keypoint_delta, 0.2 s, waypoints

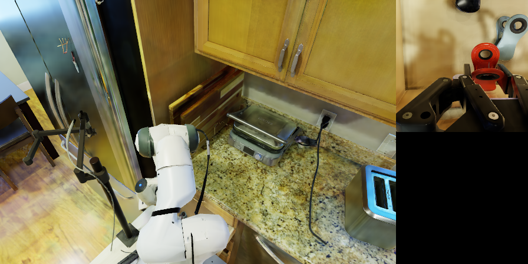R -171 1306 671, 29 96 6, 77 -19 -61, 34. Camera 1051, -1 70 71, 100 1 0

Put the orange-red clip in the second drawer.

R508510524512496481460511521
